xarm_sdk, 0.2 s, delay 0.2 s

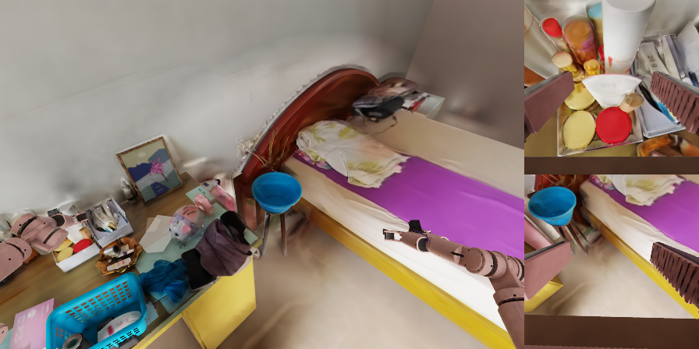R 577 -459 142, 73 0 -68, 0 -100 0, 81. L 634 718 129, 56 36 -74, 55 -84 1, 81. Base. Camera 58 -1 869, 75 1 -66, -1 -100 -1
right.set_servo_cartesian([577.0, -459.3, 142.4, -179.7, -47.0, -0.3])
right.set_gripper_position(850)
left.set_servo_cartesian([634.3, 718.5, 128.7, 179.5, -42.1, 33.5])
left.set_gripper_position(843)
base.move(0.0, 0.0, 0.0)

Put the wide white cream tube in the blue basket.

right.set_servo_cartesian([577.0, -459.4, 142.5, -179.7, -47.0, -0.3])
left.set_servo_cartesian([644.7, 725.3, 115.2, 179.6, -42.2, 33.5])
left.set_gripper_position(811)
